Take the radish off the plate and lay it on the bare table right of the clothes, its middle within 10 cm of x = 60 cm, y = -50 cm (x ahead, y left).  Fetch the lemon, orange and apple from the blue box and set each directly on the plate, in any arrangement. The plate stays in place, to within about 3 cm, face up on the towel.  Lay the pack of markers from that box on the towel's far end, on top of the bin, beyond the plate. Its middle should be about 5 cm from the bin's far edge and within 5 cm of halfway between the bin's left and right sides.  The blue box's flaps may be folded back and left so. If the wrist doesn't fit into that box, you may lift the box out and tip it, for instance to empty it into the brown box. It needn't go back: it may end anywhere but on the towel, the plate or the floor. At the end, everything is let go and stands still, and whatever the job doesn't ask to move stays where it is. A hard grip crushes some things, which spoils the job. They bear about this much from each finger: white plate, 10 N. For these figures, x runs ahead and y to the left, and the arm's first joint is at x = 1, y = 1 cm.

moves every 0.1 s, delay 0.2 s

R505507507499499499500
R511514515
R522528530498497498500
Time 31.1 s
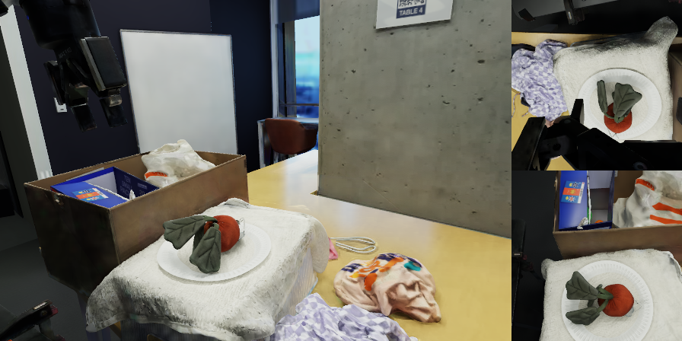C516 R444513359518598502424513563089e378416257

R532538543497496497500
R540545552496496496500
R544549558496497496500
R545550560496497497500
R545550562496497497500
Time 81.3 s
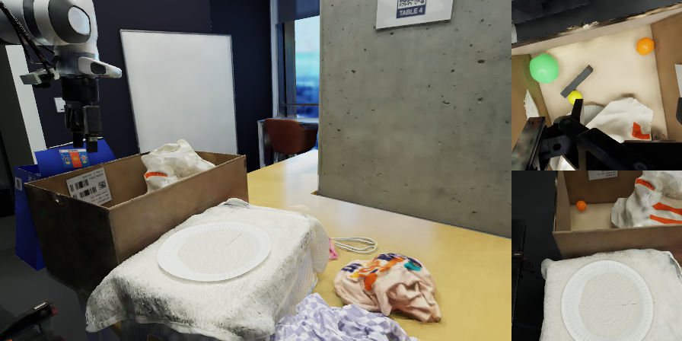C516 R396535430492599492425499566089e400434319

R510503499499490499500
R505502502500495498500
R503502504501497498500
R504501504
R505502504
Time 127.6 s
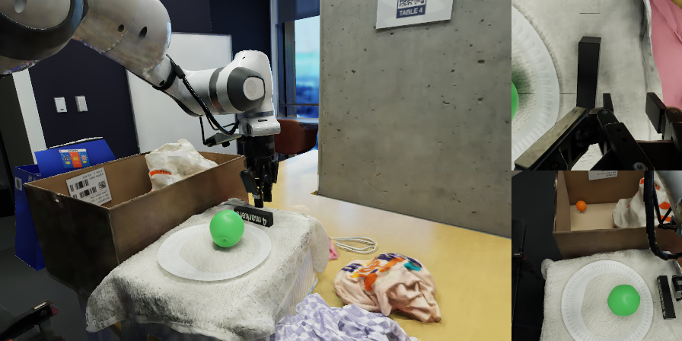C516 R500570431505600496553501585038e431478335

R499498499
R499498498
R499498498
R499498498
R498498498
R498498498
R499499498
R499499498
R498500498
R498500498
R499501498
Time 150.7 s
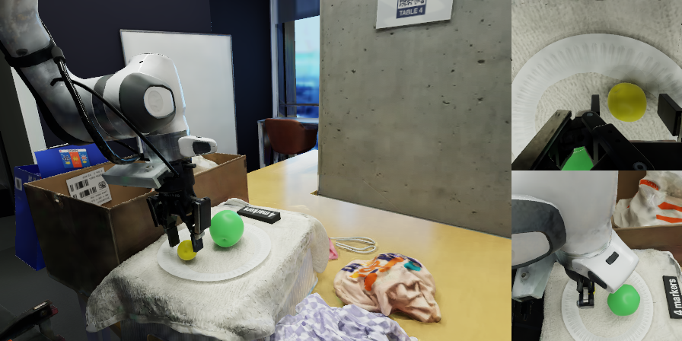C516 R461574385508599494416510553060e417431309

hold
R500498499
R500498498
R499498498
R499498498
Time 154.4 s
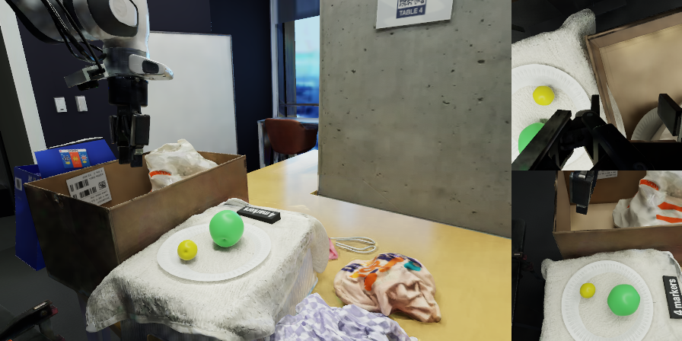C516 R427537408491598484434507575060e407429310

R435550549484536519500
R438560544483536520500
R439568539483537520500
R440572537483537520500
R440573537483537519500
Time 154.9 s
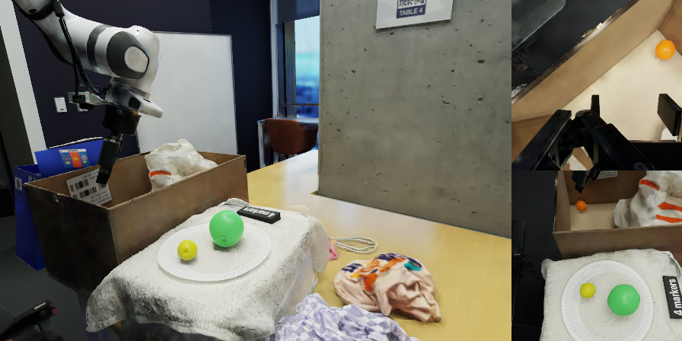C516 R403552423462590478469510595060e411445327

R440573539484537519500
R444568537485535517500
R450563535486533516500
R460554530490523511500
R468548525494514507500
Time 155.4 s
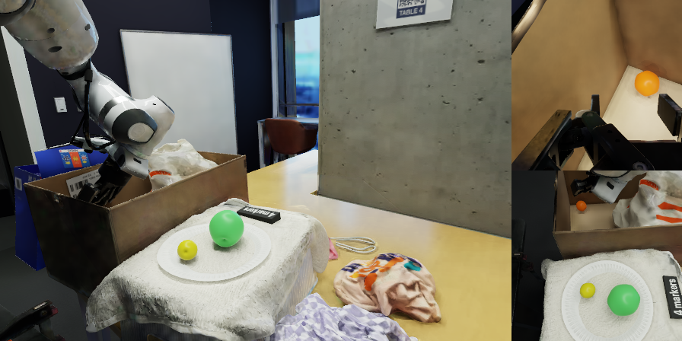C516 R383577432435574485507526596060e415465339

R476535521496508503500
R482525519498506502500
R487515517498505502500
R491509514498505502500
R493507512498504502500
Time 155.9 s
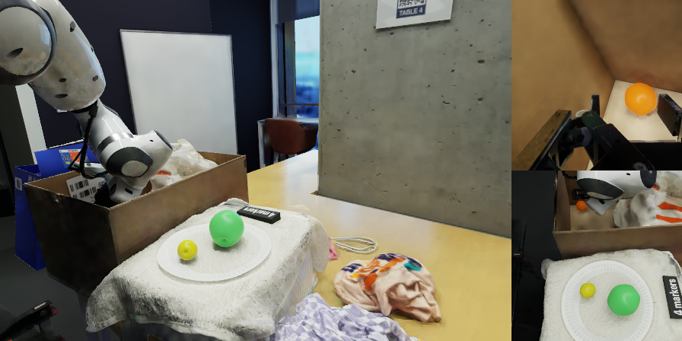C516 R374591436429569490517531593060e414477343

R493507510498504502500
R492508509498504502500
R492508508498504502500
R493508506498503501500
R496506505
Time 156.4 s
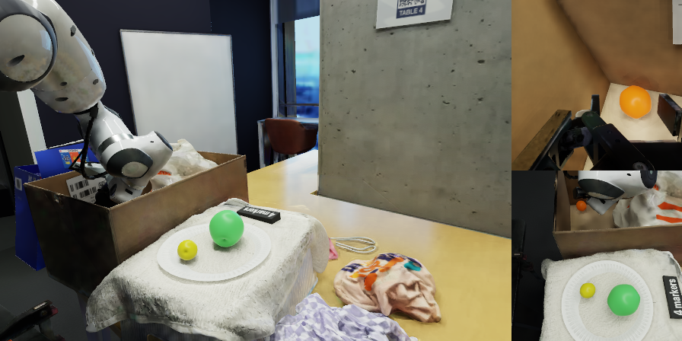C516 R374591437428569491519532593060e414479344

R498503504
R501500502
R502499500
R503498499
R502499498
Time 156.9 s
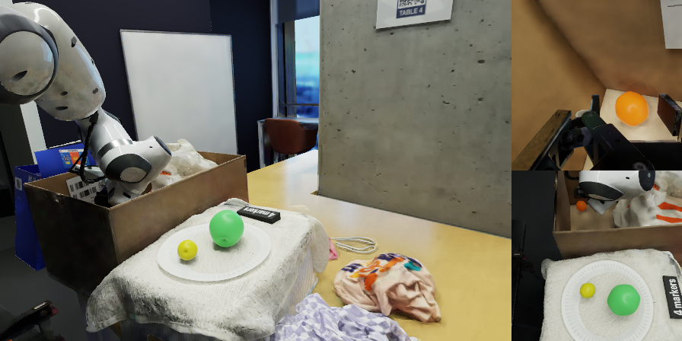C516 R372593439427568492521533592060e413482344

R501499497
R500499497
R500499497
R500498497
R500498497
R500498497
R500505497
R500512497
R499526497
R497539497
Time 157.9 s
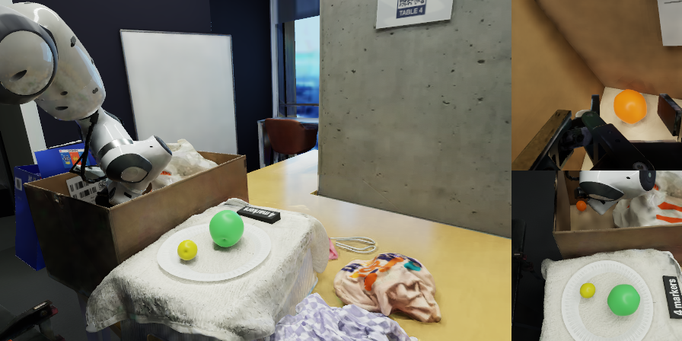C516 R372594439428569492521533592060e413482345

R493542498
R490540502
R488533506503499501500
R487526508504499500500
R489520509504500500500
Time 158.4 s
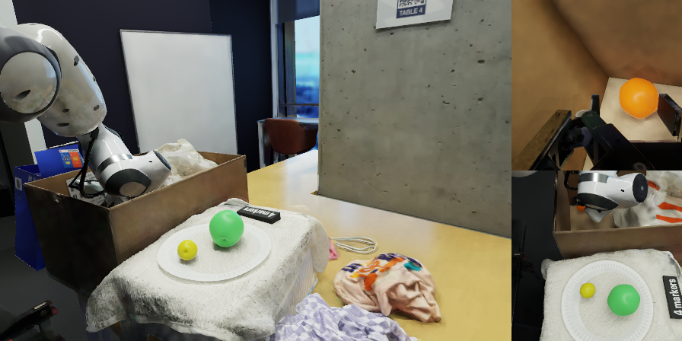C516 R370604436427568489521536591060e412488346

R490517509504500500500
R493513509504500500500
R496511509503500501500
R498510509503501501500
R499509508503501501500
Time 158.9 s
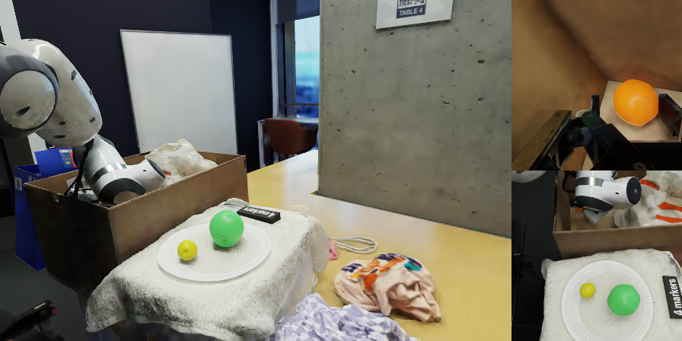C516 R366609436428568489520536591060e410492347

R499508507503501501500
R499507507503501501500
R499506507503501501460
R499506507503501501460
R499506506503500501460
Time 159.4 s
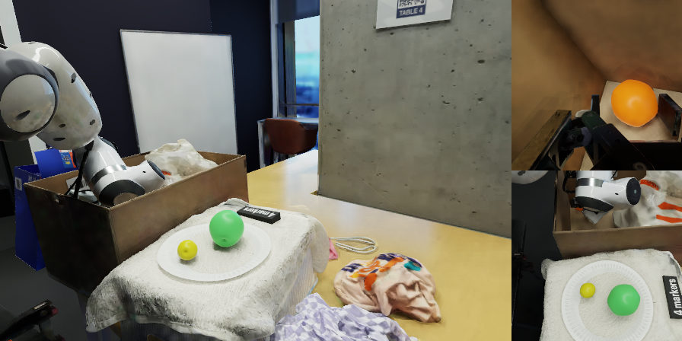C516 R366610436428568489520536591058e409493347

R498504505502500501460
R499504504502500501461
R498504504501501501461
R498504503501501501461
R498504503
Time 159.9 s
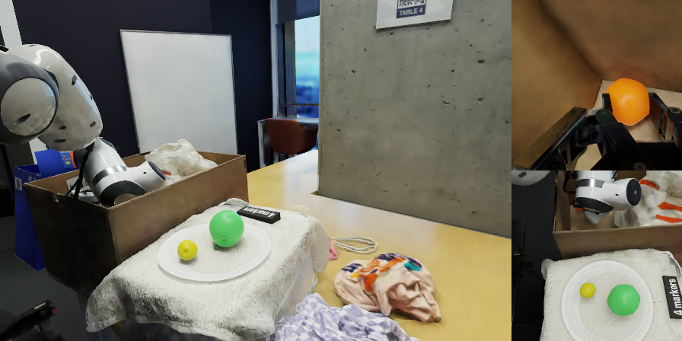C516 R366610437428568490520534592040e409493347

R498504503
R498504503
R498504503
R498504503
R498504502
R498504502
R498504502
R498504502
R498504502
R498504502
R498504502
R498504502
R498504502
R498504502
R498504502
R498504502
R498504502501501500515
R498504502501501500515
R498504502501501500515
R498503501501500501508
hold
